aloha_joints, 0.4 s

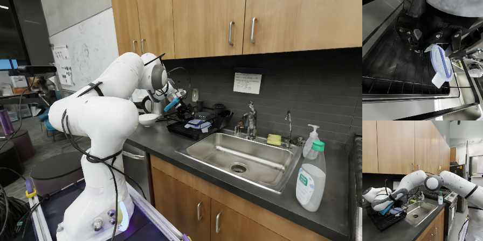R joints 29 60 6 -56 -43 103 38, 707 281 219, 21 -56 -80, 8 -81 59, 75. Camera -157 -500 597, 67 68 -31, 70 -71 -4
[0.513, 1.044, 0.105, -0.978, -0.749, 1.794, 0.669, 0.84]

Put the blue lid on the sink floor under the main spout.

[0.545, 1.074, 0.041, -0.984, -0.811, 1.775, 0.695, 0.83]
